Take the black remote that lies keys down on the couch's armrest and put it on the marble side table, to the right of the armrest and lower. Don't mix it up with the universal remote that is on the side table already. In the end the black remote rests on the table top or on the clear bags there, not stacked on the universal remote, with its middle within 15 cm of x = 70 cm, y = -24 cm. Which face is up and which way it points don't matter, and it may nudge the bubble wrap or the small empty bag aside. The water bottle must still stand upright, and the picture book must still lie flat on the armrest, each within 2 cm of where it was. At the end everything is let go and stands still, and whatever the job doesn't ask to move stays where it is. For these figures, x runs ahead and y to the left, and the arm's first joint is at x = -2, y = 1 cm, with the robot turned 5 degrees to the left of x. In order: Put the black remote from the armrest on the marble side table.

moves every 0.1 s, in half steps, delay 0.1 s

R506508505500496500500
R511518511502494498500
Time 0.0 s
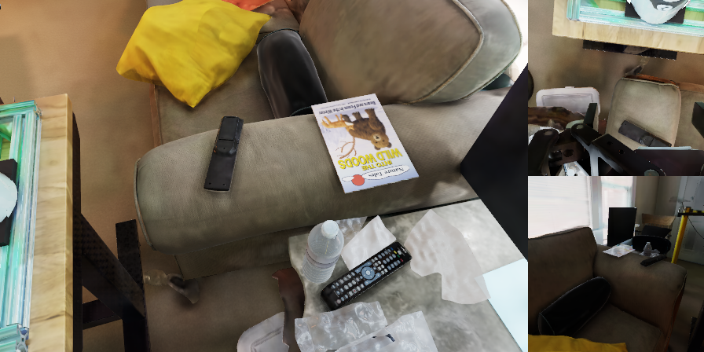C555 R442547330479597491460500592087e339487317

R532556534506478497500
R554592554509466495500
R570628574513452493500
R579652585515444496500
R583664590517440496500
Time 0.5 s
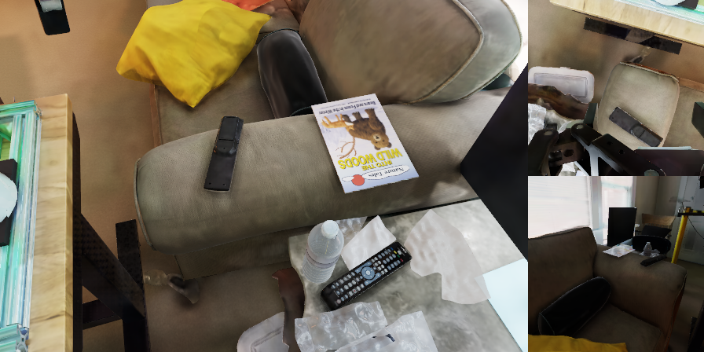C555 R453566341488599492439499579087e347483316

R583666590519440496500
R583668588519440496487
R583668586519440496487
R580672581516440498489
R580676577516440498500
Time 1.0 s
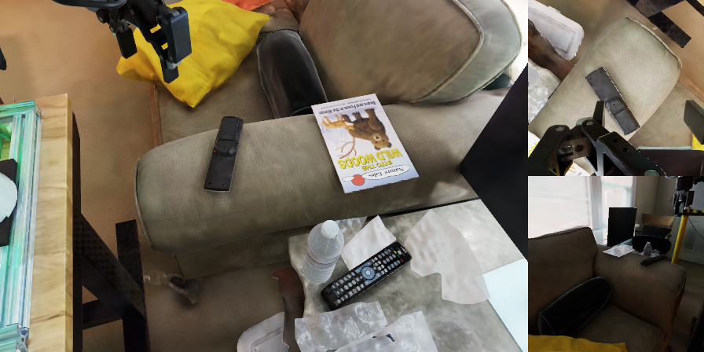C555 R466594355495600498415497553074e368477320

R575678569514442498500
R572680562515442496500
R561658545511450495500
R555634532507458495500
R544590519504472496500
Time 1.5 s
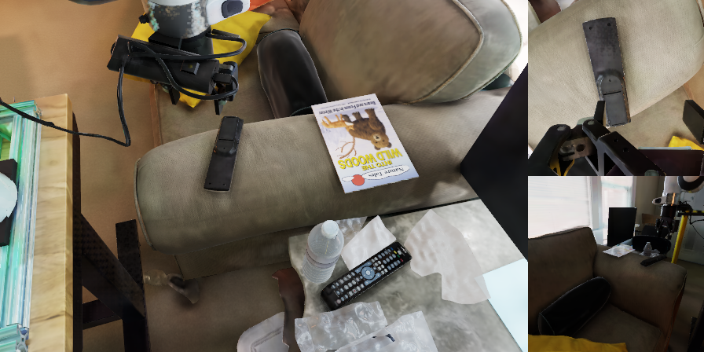C555 R475626367498600507402496520074e397477334

R537556512502482498500
R529526509502488498500
R523506509502492498500
R517498510
R515498510
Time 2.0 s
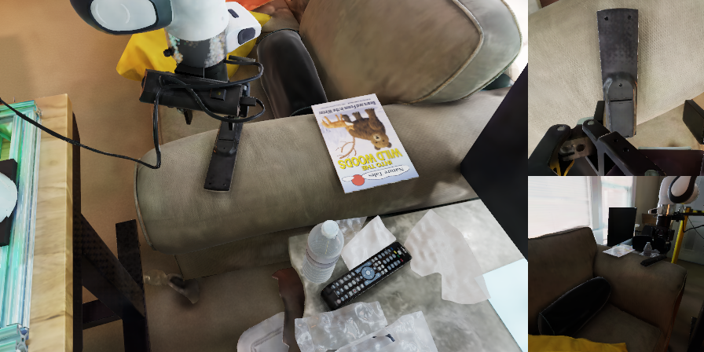C555 R478631367498600506401497514074e406479341

R511498507
R511498507
R509500507
R506502505
R502502502
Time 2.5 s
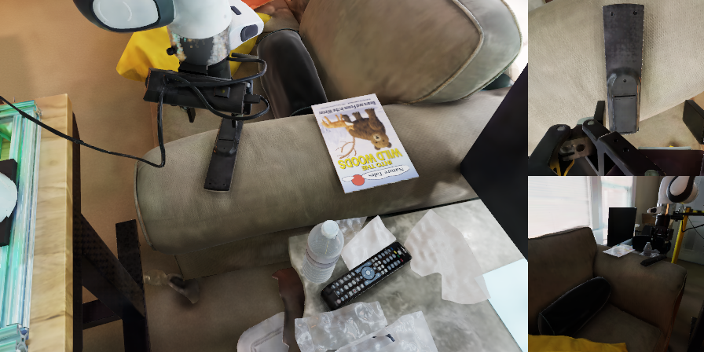C555 R479631368498600507401497513074e407480341

R500502502
R500502500
hold
hold
hold
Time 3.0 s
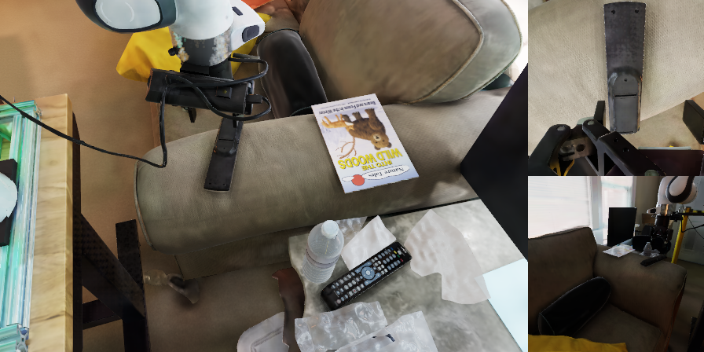C555 R480631368498600507401497513074e408480342

hold
R504506496
R509514493
R515546490
R522574484500498498500
R520594486
R517606488
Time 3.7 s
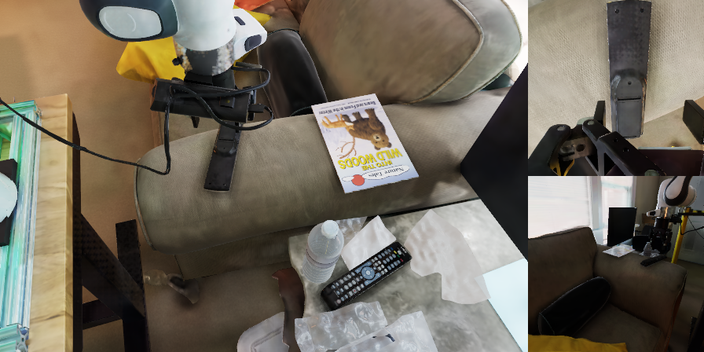C555 R481638368498600509401497513074e413483345

R515596494
R514584498
R514562498
R512544497
R512526497
